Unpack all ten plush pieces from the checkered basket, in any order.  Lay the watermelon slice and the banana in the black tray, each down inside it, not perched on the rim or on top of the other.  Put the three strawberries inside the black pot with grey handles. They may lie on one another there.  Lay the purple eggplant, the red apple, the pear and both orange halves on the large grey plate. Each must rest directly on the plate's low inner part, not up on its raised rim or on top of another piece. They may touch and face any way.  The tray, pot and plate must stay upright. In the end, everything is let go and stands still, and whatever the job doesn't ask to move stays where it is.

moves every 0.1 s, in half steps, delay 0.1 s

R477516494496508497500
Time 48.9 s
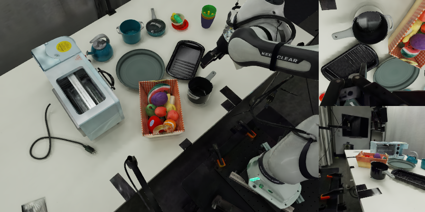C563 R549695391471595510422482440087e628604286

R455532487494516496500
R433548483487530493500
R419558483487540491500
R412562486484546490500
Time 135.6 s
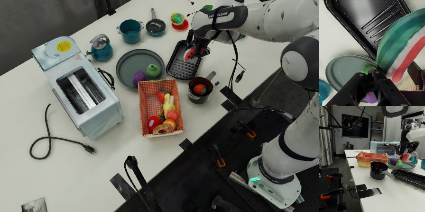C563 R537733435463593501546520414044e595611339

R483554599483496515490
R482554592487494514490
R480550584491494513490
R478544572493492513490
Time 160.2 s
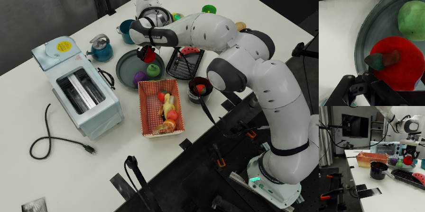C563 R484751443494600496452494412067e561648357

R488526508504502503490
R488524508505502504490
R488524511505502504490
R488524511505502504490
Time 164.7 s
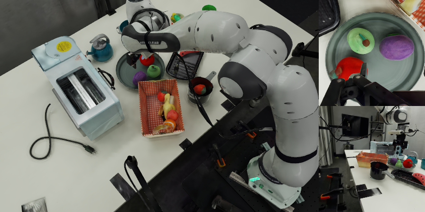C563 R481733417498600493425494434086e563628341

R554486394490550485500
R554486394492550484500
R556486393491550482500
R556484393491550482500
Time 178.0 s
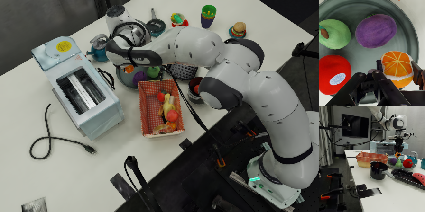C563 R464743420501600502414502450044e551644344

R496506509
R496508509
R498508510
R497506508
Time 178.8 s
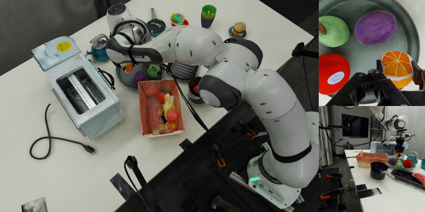C563 R463744421500600500414500450044e551646346

hold
R504498500
R504498500
R504498500
R504498500
R504498500
R504522500
R504542500
R503556501
R501550502
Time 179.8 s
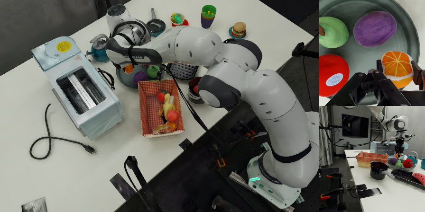C563 R464747421501600499414500449044e551647346

R496546506
R495538507
R493534508505502504490
R493530508505502504490
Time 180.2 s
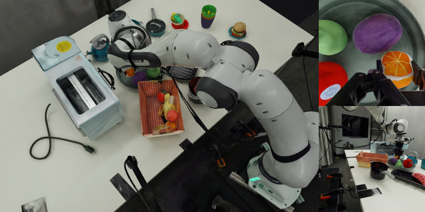C563 R464753421502600499414501449044e550649347

R492528506505502504490
R494528505
R494528505
R494528505
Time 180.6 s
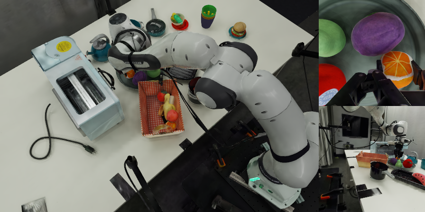C563 R464755421502600499414501449044e550651347

R494522505
R493516504
R493510504
R491508505
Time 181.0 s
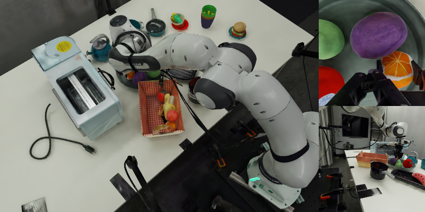C563 R464757421502600499414501449044e549651348

R493506504
R494506505
R495508503
R498506501
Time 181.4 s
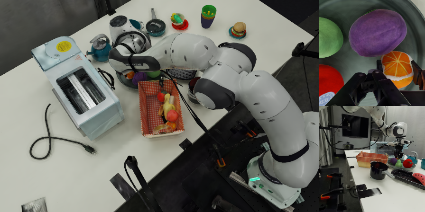C563 R463758422500600500414500449044e549651347

R499504498
hold
hold
hold
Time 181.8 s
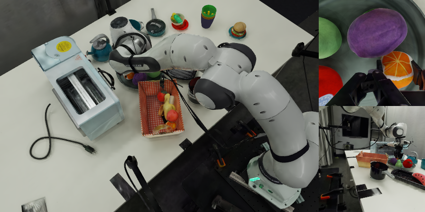C563 R463758421500600501413500450044e549652347

hold
hold
R500498500500500500519
R500498500500500500519
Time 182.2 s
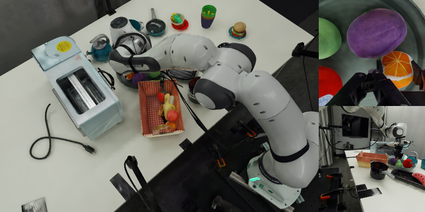C563 R463758421500600501413500450044e549652347

R500498500500500500519
R500498500500500500513
hold
hold
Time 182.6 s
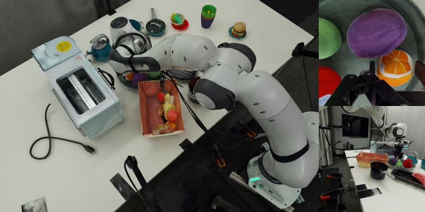C563 R463758421500600501413500450063e549651347

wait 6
R500470504
R499442512498498501500
R505418506498490501500
R516404496497482499500
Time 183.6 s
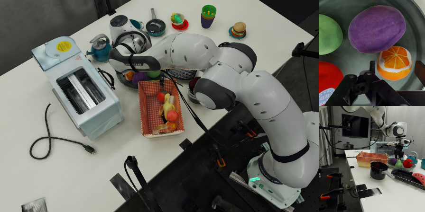C563 R462751423499600502414500449064e550648346

R535408476498470496500
R551418459497462495500
R568436439499456494500
R576448425498454492500
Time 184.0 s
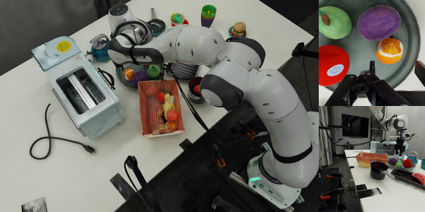C563 R465740421498600502421500439064e554640344

R581456416501452493500
R579460413502450495500
R579464413503450496500
R579466413504448498500
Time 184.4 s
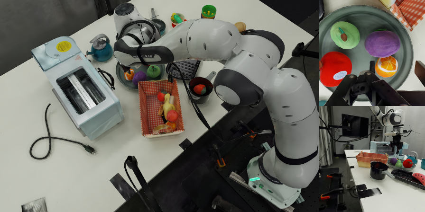C563 R475734410500600501438501422064e562626337

R579468413505448497500
R579470413505448497500
R577472414505450497500
R575474415505450497500
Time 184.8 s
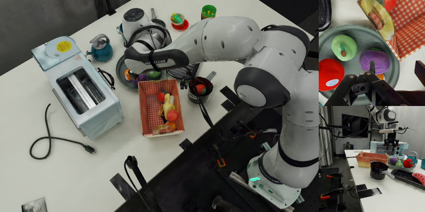C563 R483730400500600502454501411064e570617331

R576480416505450497500
R575484417508448498500
R573490418508448498500
R573494418508448498500
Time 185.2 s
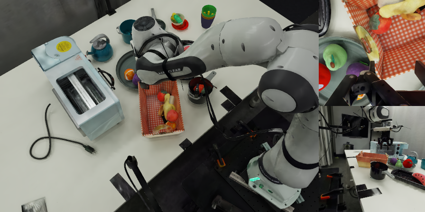C563 R492729388500600502474502403064e579610324

R571500419508448498500
R569504420508448498500
R567508421508448498500
R564510423508448498500
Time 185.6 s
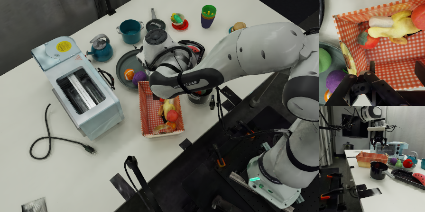C563 R501730376500600503496503400064e587605317

R547504447506462499500
R541506452506466499500
R535506460506470499500
R531508460506472499500
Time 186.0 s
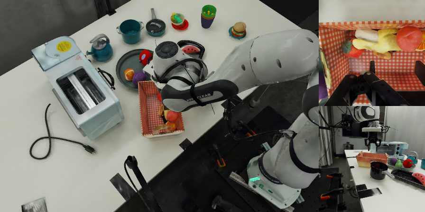C563 R508732368500600503511503401064e593603313

R523504470507478501500
R519502475507482501500
R514502479507486501500
R513502482506488499500
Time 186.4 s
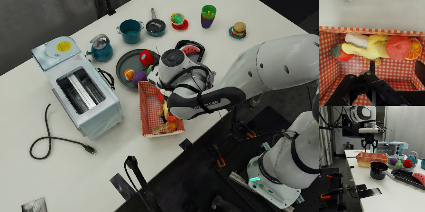C563 R512734363500600504516504401064e595602310

R512502483506488499500
R509500487506488499500
R507500487507488501500
R507498487507490501500
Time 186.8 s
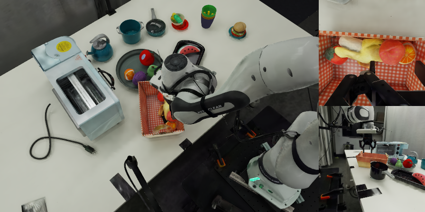C563 R514736360500600504518504402064e597601309

R507498487507490501500
R503496492507490501500
R500494496507492501500
R497494499506492499500
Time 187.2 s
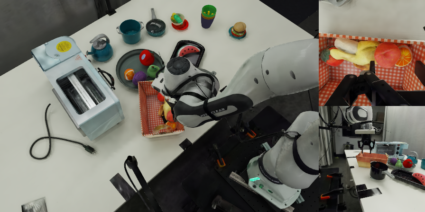C563 R515736358500600504519504402064e598601308

R495492503506492499500
R495492503506492499500
R495492503506492499500
R495494503504494500500
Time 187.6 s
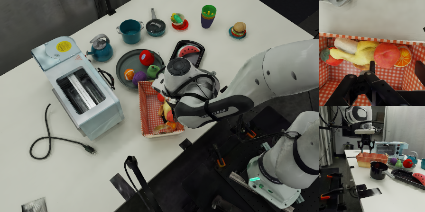C563 R515736358500600506521506402064e598601308

R497496504
R498498505
R501500506
R501500506
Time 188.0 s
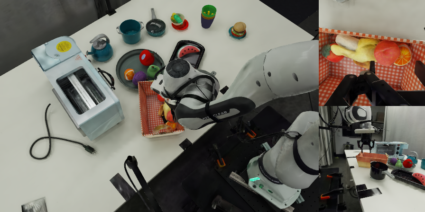C563 R515735358500600507523507403064e599601307

hold
hold
hold
hold
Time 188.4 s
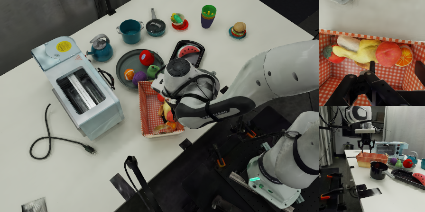C563 R515735359500600507522507403064e598601308

hold
R498526501500500500507
R499546503501502502507
R500562504501502502505
R502556504
R500554504
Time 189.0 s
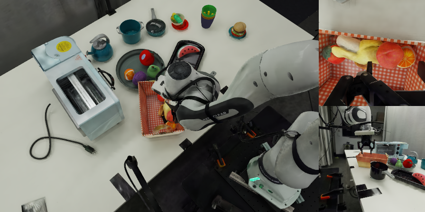C563 R515741359499600508522508403071e596602310

R497548504
R497544504
R499540503
R499538503
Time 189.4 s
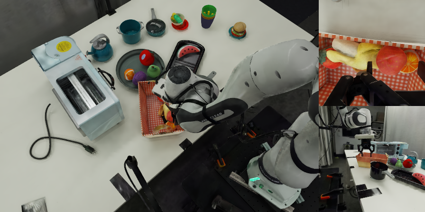C563 R515745359499600508522508403071e592603312

R500534504
R500534504
R500532504
R500528504
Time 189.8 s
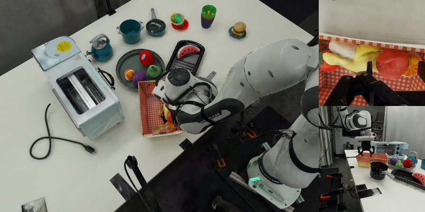C563 R515748359499600508522508403071e590603314

R499522503
R499518503
R500514504
R500512504
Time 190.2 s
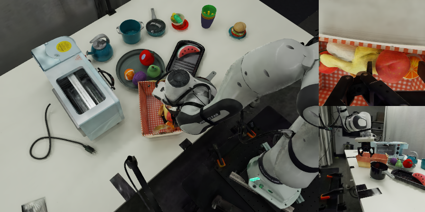C563 R515750359499600508522508403071e589604315

R500512504
R500512504
R500508504
R498504505
R498500505
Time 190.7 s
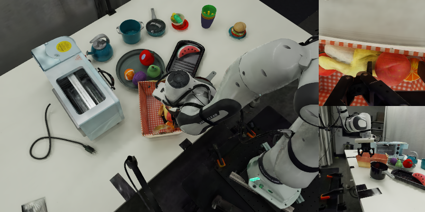C563 R515751359499600507521507403071e588604315

R497498504
hold
hold
hold
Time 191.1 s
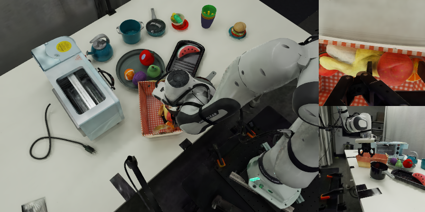C563 R515751360499600507521508403071e588604316

hold
hold
R499500498500498500460
R499500498500498500460
R499500498500500500460
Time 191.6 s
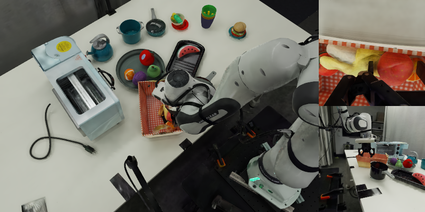C563 R515751360499600508521508403057e588604316

R501500497500500500460
R502500499500500500460
R502500499499500498460
R502500499499500498460
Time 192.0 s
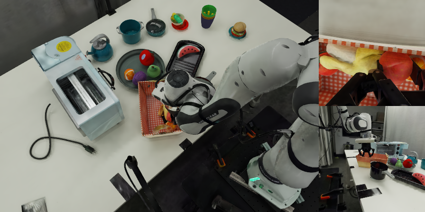C563 R515751360499600508521508403044e588604315

R502500499500500500460
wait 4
R497472499
R493446499
R490418503
R490396503
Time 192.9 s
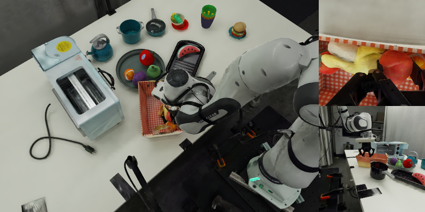C563 R513746361500600508521508403044e591603313

R497388508
R505388511
R520406526494498501490
R532422540494496501490
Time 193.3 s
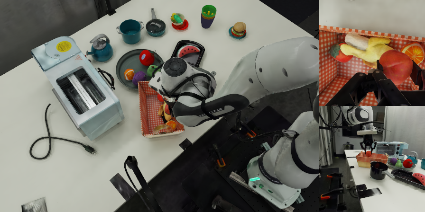C563 R513734364500600509521509403044e596602310

R545446553490486503490
R553464560485476505490
R560476561481466507490
R562482560479458508490
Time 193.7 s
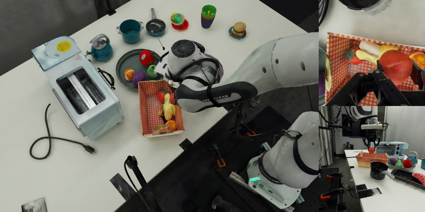C563 R520728373498600505530505405044e601601309

R564486555479454511490
R561488550478452514490
R562492547479452515490
R562494547480452517490
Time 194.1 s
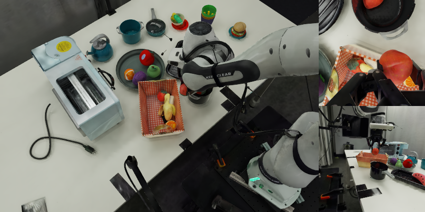C563 R532728384494600493553498415044e604601311

R556498543482456518490
R547500539484462517490
R537500533485468514490
R517500520489478510490
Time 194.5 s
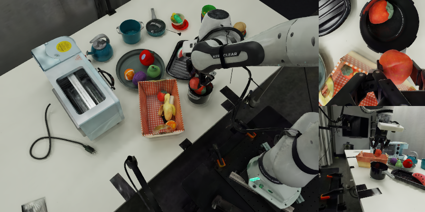C563 R542728390490598486567496426044e604601314

R511500517491484509490
R506498512493490508490
R508498512493492508490
R509496513495494507490
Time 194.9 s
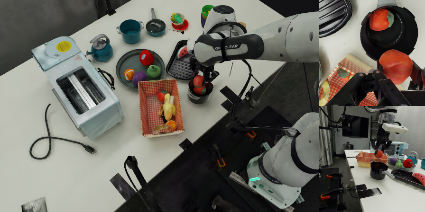C563 R544729392490598484571496430044e604601315

R509496513495496507490
R506496512495496507490
R505496511495496507490
R505496509495496507490
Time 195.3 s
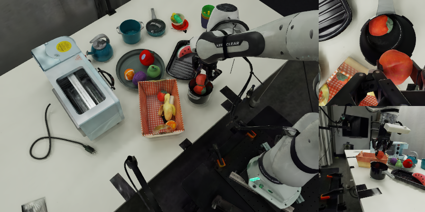C563 R547729394489598483572496431044e604602316

R499496507495496507490
R496496505495498507490
R492494502495498507490
R491494500494498505490
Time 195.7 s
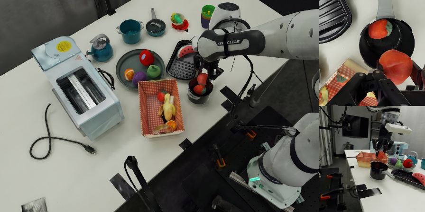C563 R548729394489598483573496431044e604602316

R491494500494498505490
R491494500496498506490
R492496502
R496498500
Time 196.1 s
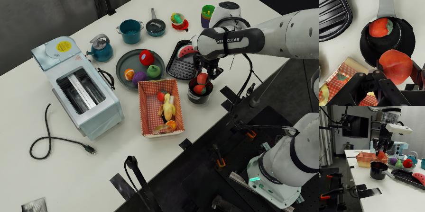C563 R548729395487597481573497432044e603602317

R496498497
R496500497
R496500497
hold
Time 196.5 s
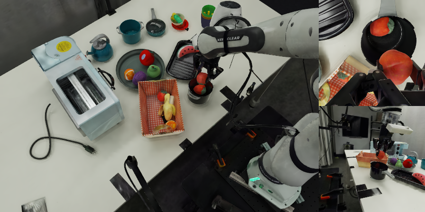C563 R547729394487597481573497432044e603602317

hold
hold
hold
R498530496497502499490
R496558493
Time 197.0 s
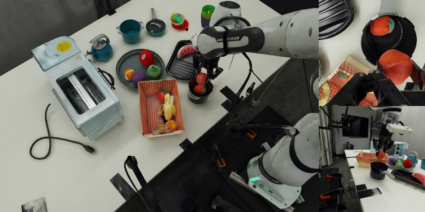C563 R547730394487597480573496432044e602602318

R493578490496500497490
R495572496
R494568496
R494556496
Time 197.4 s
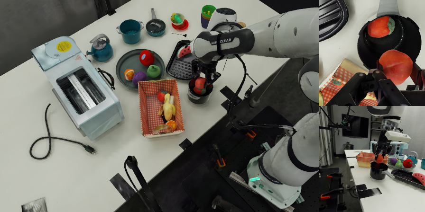C563 R546738392488597477573493432044e598604321

R494548496
R494540496
R495534496
R496530497
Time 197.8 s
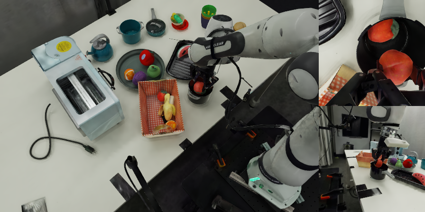C563 R545744392488596477573492432044e594605325

R498526496
R498524496
R497524495
R497522495
